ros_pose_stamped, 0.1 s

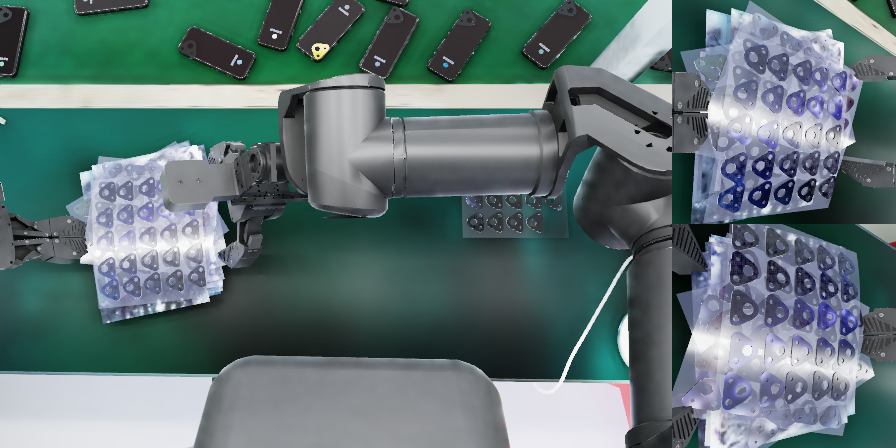R 302 186 20, -12 50 -86, 98 21 -1, 105. L 267 354 41, 14 -54 -83, -97 -25 0, 0. Camera 146 -10 861, 17 3 -98, 1 -100 -3
right_pose: {position: {x: 0.3016, y: 0.1857, z: 0.0196}, orientation: {x: -0.605, y: -0.750, z: -0.164, w: 0.210}}
right_gripper: {position: 0.1047}
left_pose: {position: {x: 0.2669, y: 0.3541, z: 0.0411}, orientation: {x: 0.755, y: -0.588, z: 0.231, w: 0.178}}
left_gripper: {position: 0.0000}

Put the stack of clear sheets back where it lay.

right_pose: {position: {x: 0.3025, y: 0.1828, z: 0.0200}, orientation: {x: -0.599, y: -0.750, z: -0.171, w: 0.219}}
right_gripper: {position: 0.1021}
left_pose: {position: {x: 0.2649, y: 0.3577, z: 0.0409}, orientation: {x: 0.748, y: -0.592, z: 0.235, w: 0.184}}
